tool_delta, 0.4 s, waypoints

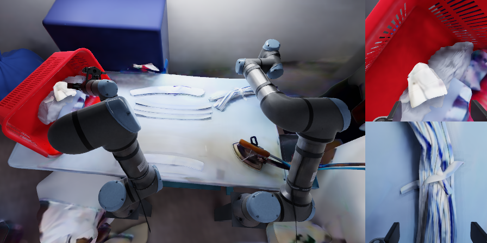R 460 986 791, 0 100 0, -22 0 97, 87. L -536 850 651, -75 52 41, 66 66 37, 87. Camera 1072, 2 88 47, 100 -2 0

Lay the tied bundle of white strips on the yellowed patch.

R506510567500500502501 L500500500500500500501
